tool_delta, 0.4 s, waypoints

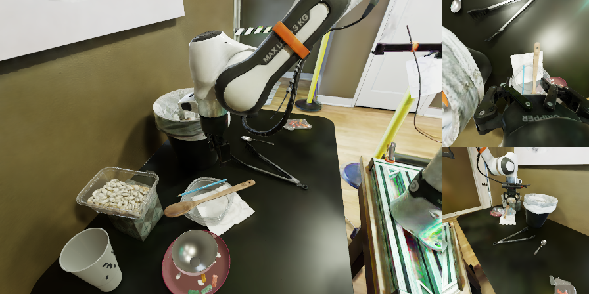R -22 433 509, 4 100 4, 38 2 -93, 82. Camera 630, -2 61 79, 100 3 0

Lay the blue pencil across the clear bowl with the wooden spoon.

R504507494497502499506
